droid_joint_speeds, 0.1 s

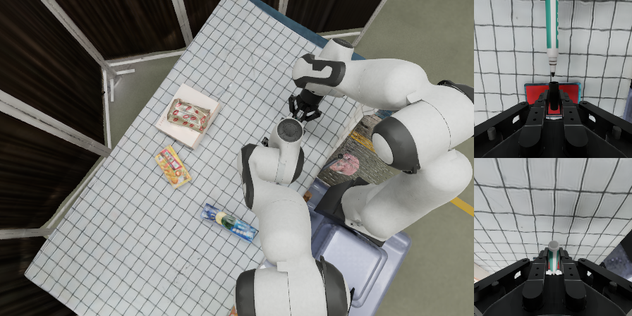R joints -16 13 -14 -142 39 125 -20, 370 -360 80, -4 57 -82, -100 -7 0, 15. L joints -32 28 -20 -118 16 144 -22, 360 -215 79, 0 1 -100, -100 -7 0, 15. Camera 334 45 1283, 11 -13 -99, -81 -59 -1

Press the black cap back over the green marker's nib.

[0.00, -0.01, 0.00, -0.01, 0.01, 0.00, 0.00, 1.00, 0.00, 0.00, 0.00, 0.01, 0.00, -0.01, 0.00, 1.00]
